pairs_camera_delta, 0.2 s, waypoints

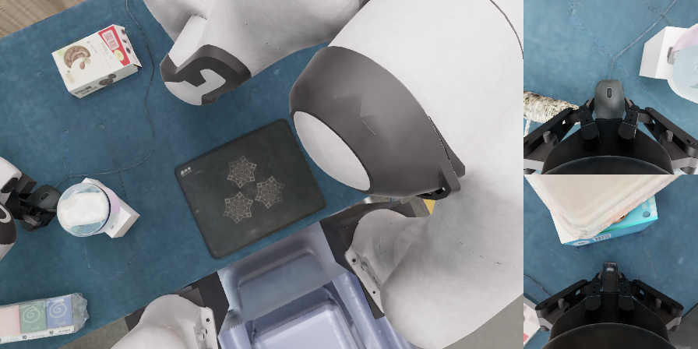R -120 -274 813, 6 1 100, 91 40 -6, 26. L -488 67 776, 1 10 99, 83 55 -7, 57. Camera 799, -1 -11 -99

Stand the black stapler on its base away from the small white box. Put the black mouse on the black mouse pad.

R: position x=+3 y=+2 z=-7 rotation rx=-0.3 ry=+0.1 rz=+0.0 grip=-26 | L: position x=+1 y=+1 z=-5 rotation rx=+0.0 ry=+0.0 rz=-0.1 grip=-15
